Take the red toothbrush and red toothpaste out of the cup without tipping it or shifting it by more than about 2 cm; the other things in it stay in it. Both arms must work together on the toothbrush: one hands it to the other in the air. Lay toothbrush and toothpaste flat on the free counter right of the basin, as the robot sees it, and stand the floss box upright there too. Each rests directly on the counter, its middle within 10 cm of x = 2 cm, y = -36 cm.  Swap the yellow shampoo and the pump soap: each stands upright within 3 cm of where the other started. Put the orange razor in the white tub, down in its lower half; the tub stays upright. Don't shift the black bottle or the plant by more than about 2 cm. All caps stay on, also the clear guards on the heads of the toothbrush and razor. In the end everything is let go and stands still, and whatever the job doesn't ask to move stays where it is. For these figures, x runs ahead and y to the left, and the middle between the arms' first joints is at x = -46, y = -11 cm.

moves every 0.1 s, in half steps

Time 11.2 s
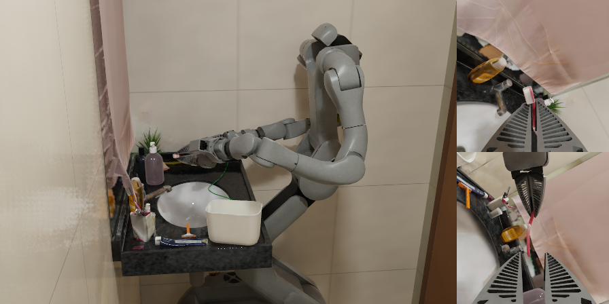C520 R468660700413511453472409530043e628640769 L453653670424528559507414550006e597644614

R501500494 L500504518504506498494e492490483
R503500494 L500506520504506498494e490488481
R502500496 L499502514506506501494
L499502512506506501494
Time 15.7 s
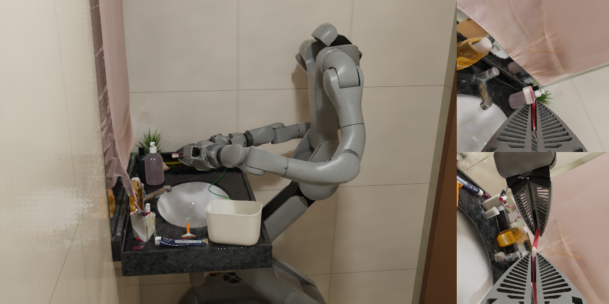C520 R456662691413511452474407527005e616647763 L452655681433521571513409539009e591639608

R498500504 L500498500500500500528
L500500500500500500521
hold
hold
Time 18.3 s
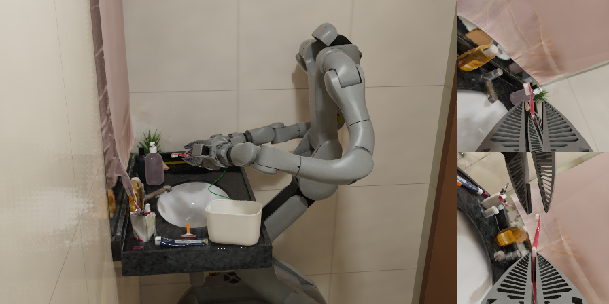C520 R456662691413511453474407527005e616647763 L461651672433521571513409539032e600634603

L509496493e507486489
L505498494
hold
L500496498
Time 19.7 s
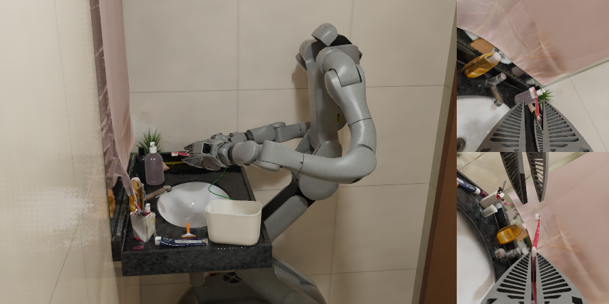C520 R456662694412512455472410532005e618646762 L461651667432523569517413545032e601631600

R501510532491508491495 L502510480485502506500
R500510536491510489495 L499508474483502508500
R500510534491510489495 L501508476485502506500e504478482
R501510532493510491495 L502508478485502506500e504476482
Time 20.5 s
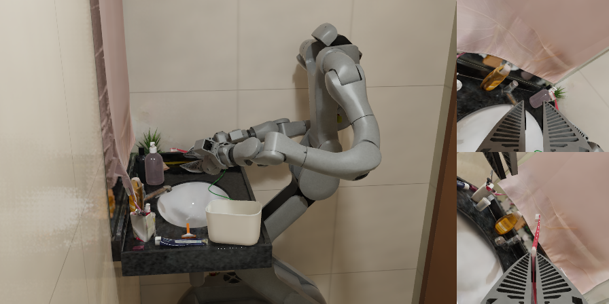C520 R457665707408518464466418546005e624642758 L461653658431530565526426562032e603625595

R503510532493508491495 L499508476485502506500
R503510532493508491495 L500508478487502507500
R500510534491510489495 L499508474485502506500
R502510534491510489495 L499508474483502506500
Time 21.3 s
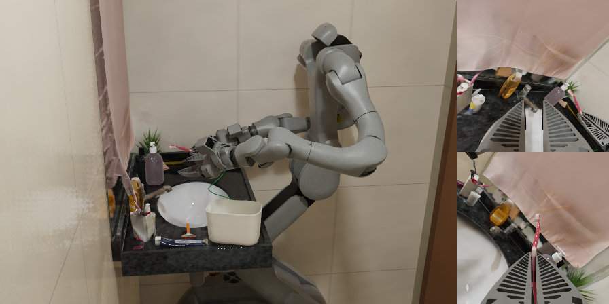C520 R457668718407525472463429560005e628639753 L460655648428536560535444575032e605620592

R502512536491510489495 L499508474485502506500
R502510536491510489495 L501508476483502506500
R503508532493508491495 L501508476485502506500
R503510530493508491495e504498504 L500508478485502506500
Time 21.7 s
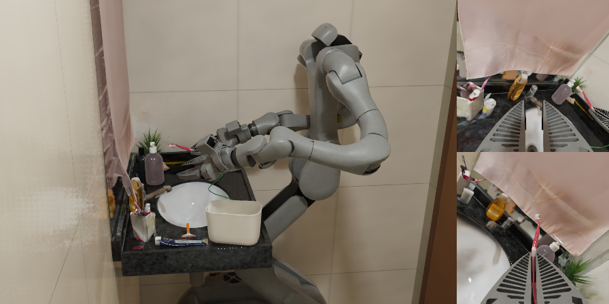C520 R458669725407529476462435566005e629638751 L460656643427538557538454580032e607617591

R503510532491510491495e503500506 L499510474485502506500
R505510533491510491495 L499508474485502508500
R505510531491508491495 L499508472485502508500
R503510530491508491495 L501510476485500506500
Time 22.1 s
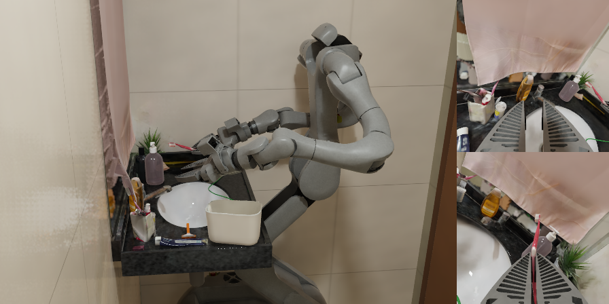C520 R458671731408533480463441572005e629637751 L460657638425539554541465584032e609615590

R503508530493510491495 L501510476485500504500
R505510533491510491495e499504508 L501510474485502506500
R505510533491510491495e499506514 L499508472483502508500
R503508532493508491495 L499510472483502506500
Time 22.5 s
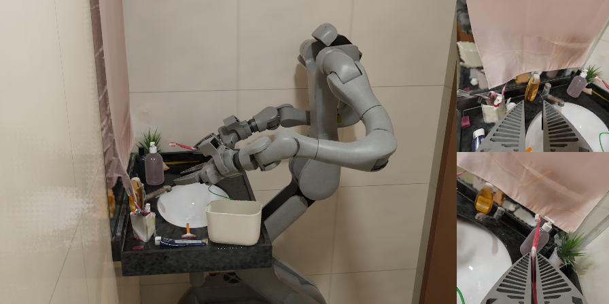C520 R459673737409538483464448577005e629637751 L459658633424541550544476587032e610613589

R501506530493508491495 L501508476485502504500
R501508530491510491495 L501508476485502506500
R501508530491510491495e491508505 L499510472485500506500
R501508532491510491495e491510513 L499512472485500506500
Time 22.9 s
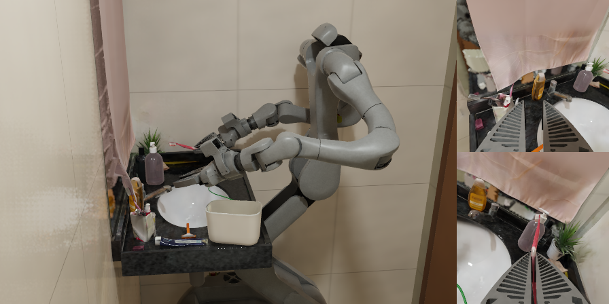C520 R460675742411543486466455583005e628638750 L459659629422542546545487588032e611611589

R500508534493510491495 L499512472485502508500
R501508530493508493495 L501510474485502506500
R503510526491508493495 L499512476485500504500
R503512528489510491495 L497512476485502506500
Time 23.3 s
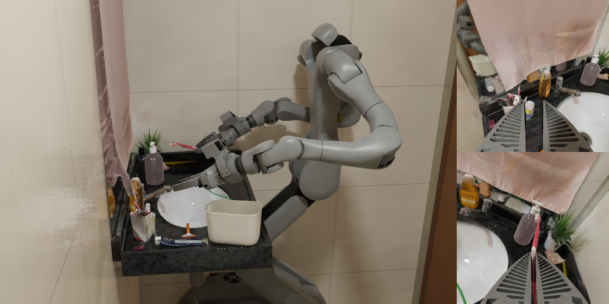C520 R461677748413547489468462587005e626639749 L458660624420542542547499589032e613610589

R503512530489510491495e483514510 L495514475485502508500
R501510530491510491495e482516516 L495518475485502506500
R501508530495508491495 L496516479485500504500
R501510526491508491495 L490518485487500505500
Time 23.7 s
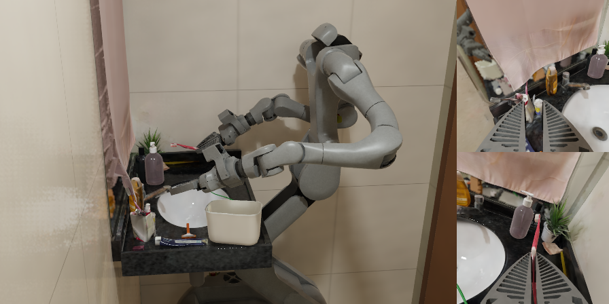C520 R462680754415552491472469591005e623641750 L457662620418543539547510588032e612610589

R501514524489510491495 L485522488487502507500
R501514524491510491495e481512506 L477518486485502506500
R503514526491510491495e481514512 L475516485485500506500
R501512528493508493495 L479514486487500507500
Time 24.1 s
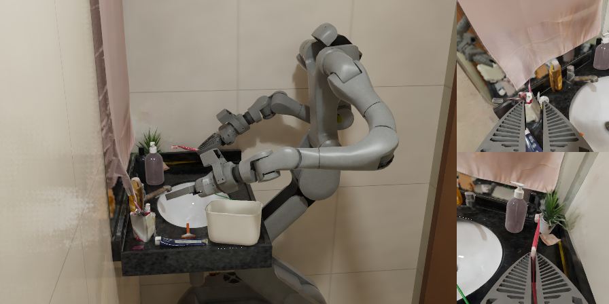C520 R463684759418557493476477594005e619643750 L454667619417542536547520586032e609610588

R501514524491508493495 L479514492491500505500
R502518520491510491495 L476516497494500503500
R502518520491510491495 L472516499492500503500
R502518522491510491495e476512503 L472514499491500505500
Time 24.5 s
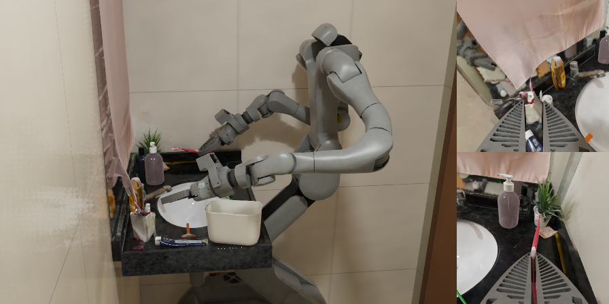C520 R464688763422562494481484597005e615645748 L450670619416542534547526584032e606612588

R504520523491508491495e477512504 L474512497493500505500
R503518524493508493495 L480510498
R502520520491508493495 L484506498
R504526517489510491495 L486506499496500502500
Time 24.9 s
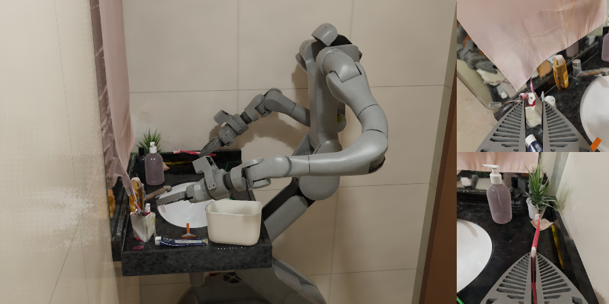C520 R465692768425566495486491599005e611646748 L446672620415541534547528584032e602614589

R502524516491510491495 L488508499
R503520514493508493495 L490508499
R501522512492504495495 L492504497
R501528508492504495495 L496502496
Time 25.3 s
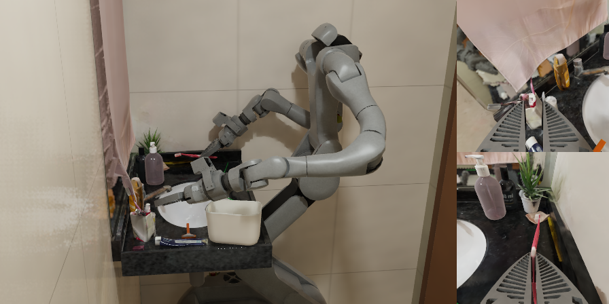C520 R466697771428569496491496599005e607647746 L445673620415541533547530583032e601614589

R501528508494504495495 L498502496
R500526504 L498504498
R498526504498502498495 L498504498
R500526504 L500504496
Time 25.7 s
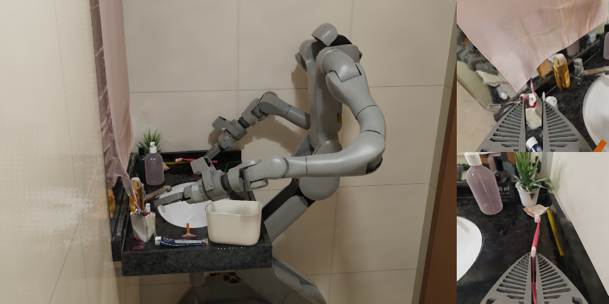C520 R466703772429571496492499600005e606647745 L445673620415541533547530583032e601614589

R498522504 L500504496
R498518502e505502511
R500512502500500500521e505502513
R501506508502500500521
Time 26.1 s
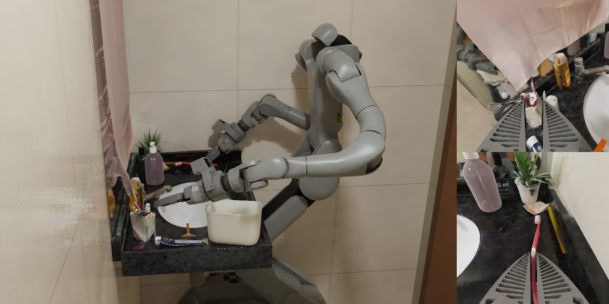C520 R466705772429571495492499600015e607647745 L445674620415541533547530583032e601614589

R499502506500500500517
R500502504
hold
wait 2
R504490502
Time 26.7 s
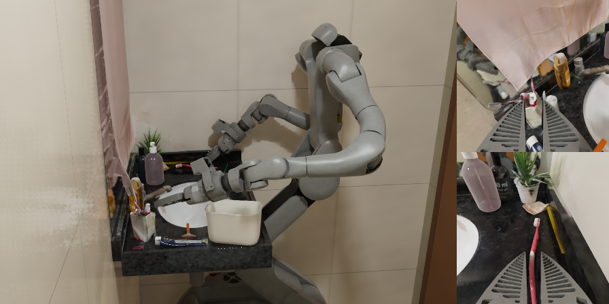C520 R466705772429571495493499600024e607647746 L445674620415541533547530583032e601614589

R508480501
R506476501
R508480499
R508482501
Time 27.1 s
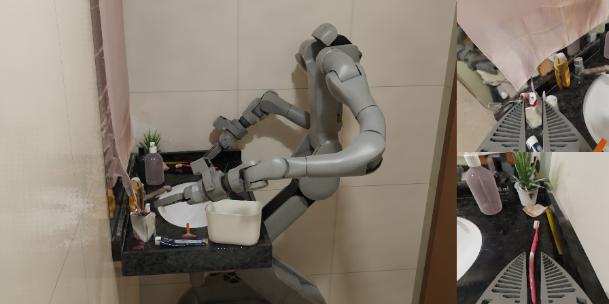C520 R467701773429571495493499600024e607648747 L445674620415541533547530583032e601614589

R508482501
R506484499
R506486499
R506486499
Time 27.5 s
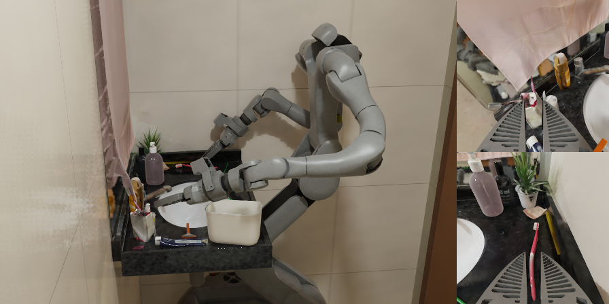C520 R468698773429571495493499600024e607648748 L445674620415541533547530583032e601614589

R504488500
R504490500
R504490500
R502488498
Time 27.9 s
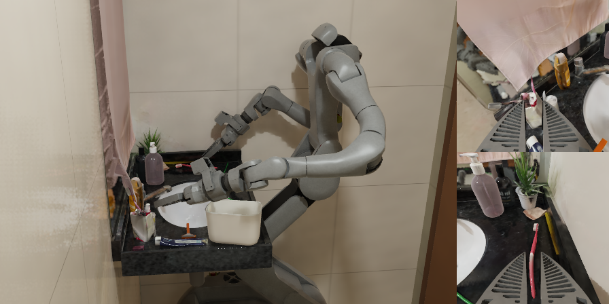C520 R469696773429571495493499600024e607648749 L445674620415541533547530583032e601614589

R502490498
R502488498
R502488498
R502488500
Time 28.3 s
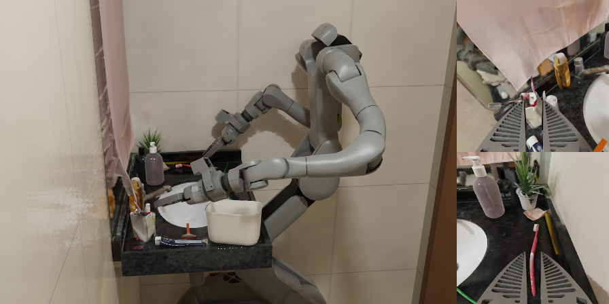C520 R470695773430571495493499600024e607648749 L445674620415541533547530583032e601614589

R502488500
R502488500
R502488498
R502492498e499498490
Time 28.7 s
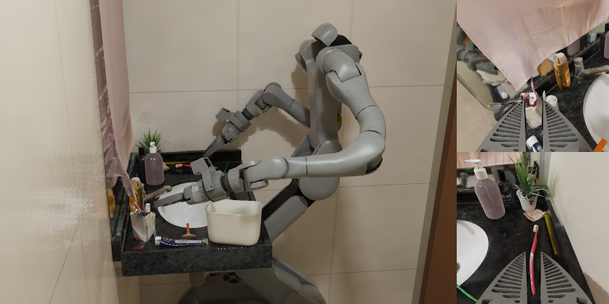C520 R471693773430571496493499600024e607649750 L445674620415541533547530583032e601614589

R500494498e499496488
R496496496
R496498498
hold
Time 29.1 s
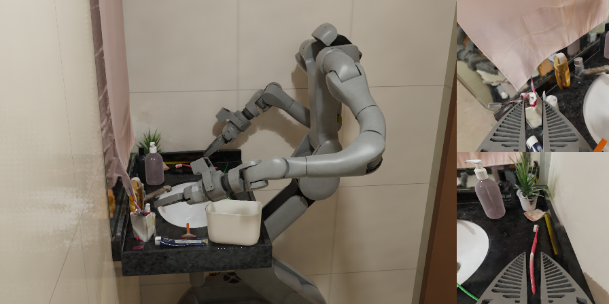C520 R471693773430571495493499600024e607648749 L445674620415541533547530583032e601614589

hold
hold
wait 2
R502488498502500504500 L492502503
R504476498501498508500 L485506506
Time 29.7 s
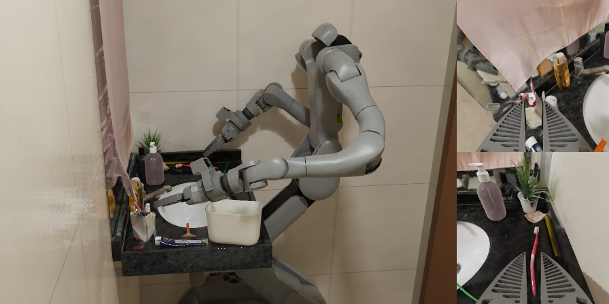C520 R470691772428569495492499600024e608648748 L444674620415542533547530583032e600615589

R506476501501498508500 L484504502
R506476501501498508500 L482504500
R506472501501498508500 L482506502
R508470503501500508500 L482506502
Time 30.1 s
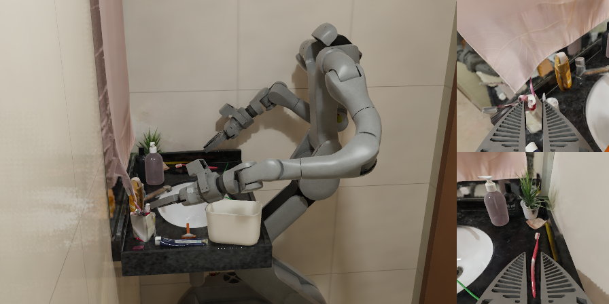C520 R471685772424565495491497600024e614645747 L441676622415541533547530583032e597616590

R508470501501500508500 L482506502
R506474499501498508500 L482504500
R506474499501498508500 L482504500
R506472501503498510500 L482506502
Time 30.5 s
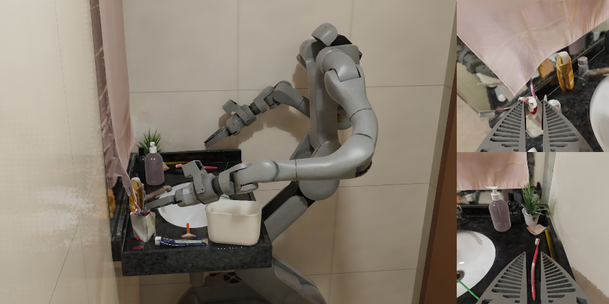C520 R472679771420560494489495599024e619642745 L437677623415541533547530583032e593618590

R506470501503498510500 L481508504
R508472501501498508500 L482506502
R508474501501500508500 L484506500
R508474503501500508500e532486518 L488504501
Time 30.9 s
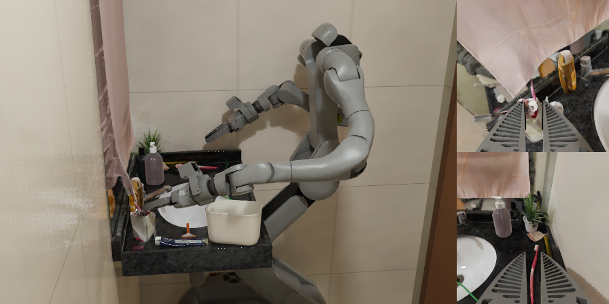C520 R472673771416555494489494599024e625638744 L434678623415541533547530583032e590619591

R506472499501498508500e533486528 L490502501
R508472505503498508500 L490504501
R508470503503498510500 L492506501
R508474505503498508500e532482519 L494504503
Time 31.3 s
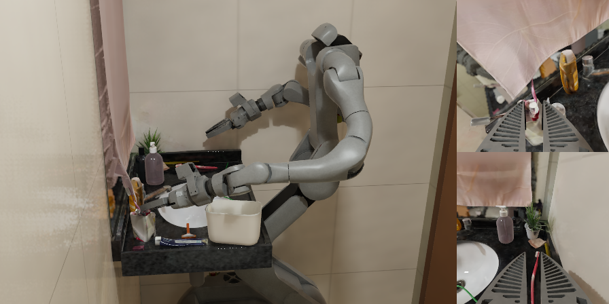C520 R473667770413549493487492599024e631634746 L432679624415541533547530583032e589620592

R508476505501498508500e529486527 L496502502498500500467
R506472503503498508500 L498500500498500500467
R506470501503498508500 L500502500500500500482
R506470499503498508500 L500502500500500500482
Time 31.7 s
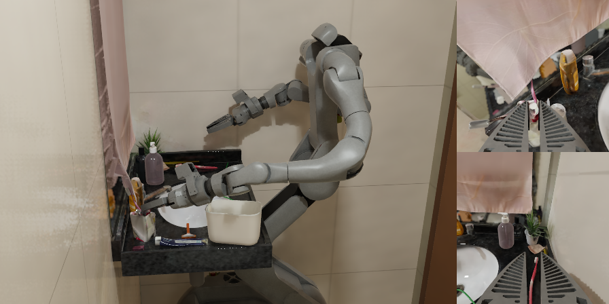C520 R474661770410544492486490599024e636631749 L432679624415541533547530583018e588620592

R506474499501498508500e529480527 L500500500500500500482
R506472501501498508500e531480533
R508472501503498508500
R506478501501498508500
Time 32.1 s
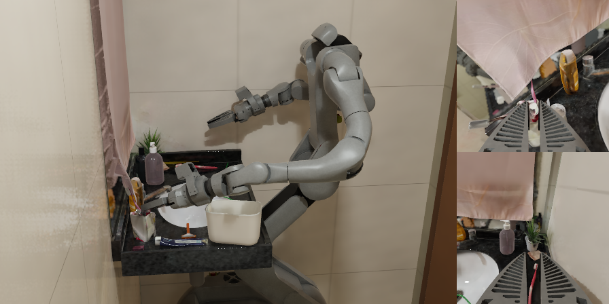C520 R475655770408538491486488598024e640627753 L432679624415541533547530583018e588620592

R504490500
Re506498517
Re504502523 L504490502
R502502502 L505478507
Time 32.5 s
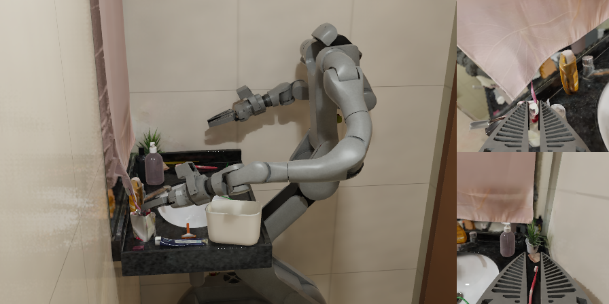C520 R475654770407537491485488598024e642626755 L432678624415541533547531583018e589620591

R502504502 L507472509
R502504504 L507472509
R502504504e504502523 L507472509
Re503502526 L507472509
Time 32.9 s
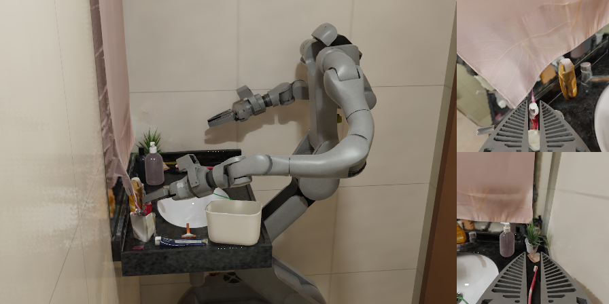C520 R475654770407537491486488598024e642626756 L433672626415541533547531583018e590618590

L507472509
L507474509
L509474511
L509472511
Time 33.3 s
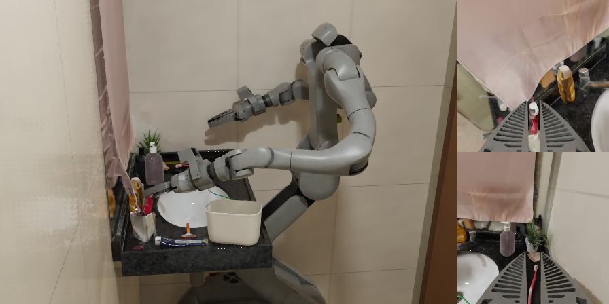C520 R475654770408537491485488598024e643626758 L434667627415541532547531583018e592616589

L507472511
Re502502520 L507474509
Re502502520 L507474509
L505484507
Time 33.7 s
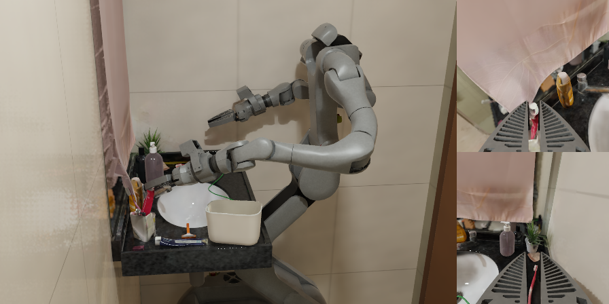C520 R475654770408537491485488598024e643626760 L435662629415541533547531583018e593614588

L505486507
L505482507
L505480507
L505482507
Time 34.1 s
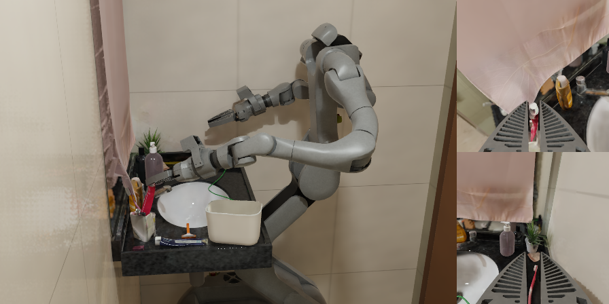C520 R475654770408537491486488598024e643626760 L436658629415541532547531583018e594613588

L503484506
L503486506
L503486506
L504488504
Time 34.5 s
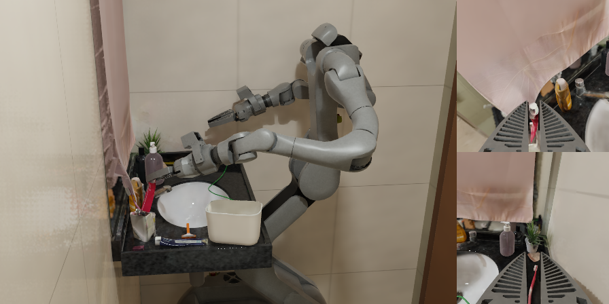C520 R475654770408537491486488598024e643626761 L437656630415541532547531583018e594612587

Re501502512 L504490504
Re501502512 L504490504
L502492504
L502492504
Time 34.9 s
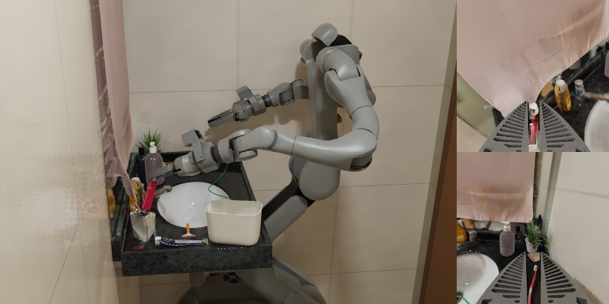C520 R475654770408537491486488598024e643626762 L437654631415542532547531583018e595612587

L502490504
L502488504
L504488504
L504488504
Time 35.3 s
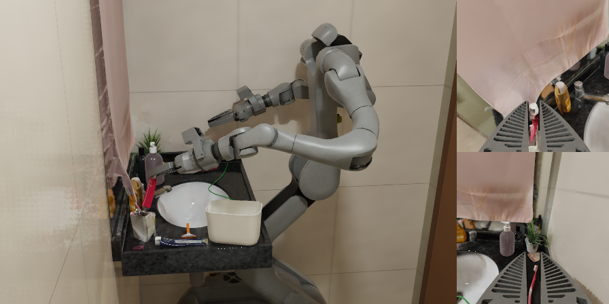C520 R475654770408537491486488598024e643626762 L437652631415541532547531583018e595611587

L504490504
L504490504
L504490504
L502494504
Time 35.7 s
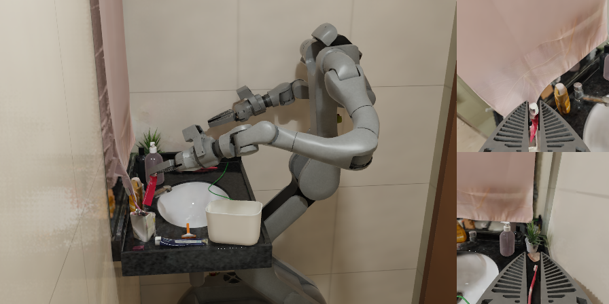C520 R475654770408537491486488598024e643626762 L438651632415541532547531583018e595611587

hold
hold
hold
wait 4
L513500511496504502490
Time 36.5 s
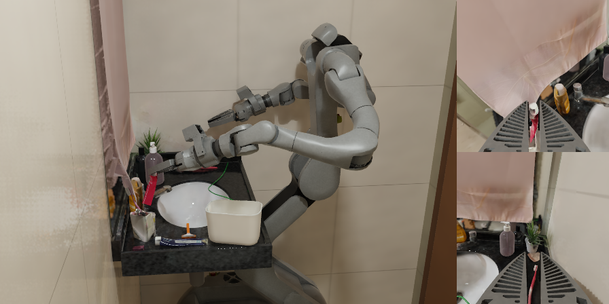C520 R475654770408537491486488598024e643626762 L438651632415541533547531583018e596610587

L526502523494506503490
L542506537487512505490
L551510548483514504490
L554514556483516504490
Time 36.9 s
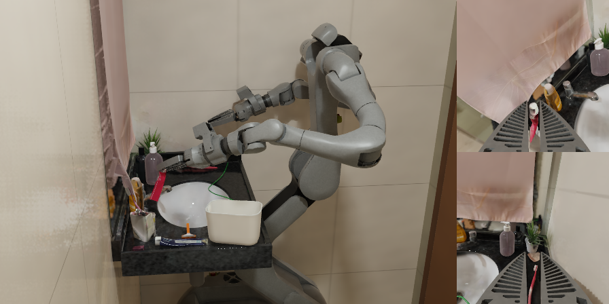C520 R475654770408537491486488598024e643626762 L446651640416541536552540576018e600608586

L552516560483518506490
L546518561481520508490
L541518565479520508490
L533522570479520508490
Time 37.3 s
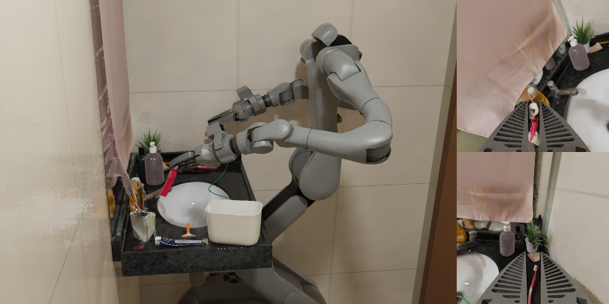C520 R475654770408537491486488598024e643626762 L455654652419542541558552562018e603604585

L527522571479520508490
L521518571479520508490
L515512572479522510490
L511510570477522512490
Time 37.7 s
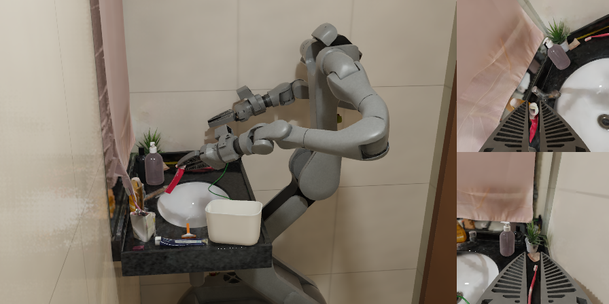C520 R475654770408537491486488598024e643626762 L460660667423545546563563545018e597602584

L509508567477522512490e468512503
L507506567479520512490e469524505
L507506569481518510490
L507504567479520512490
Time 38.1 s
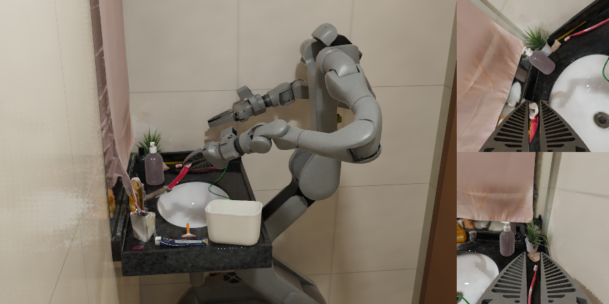C520 R475654770408537491486488598024e643626762 L464665682427547550564572525018e590605585

L503502565479520512490
L503504565479520512490e464536514
L503502567479520512490e464542518
L507506569481520512490
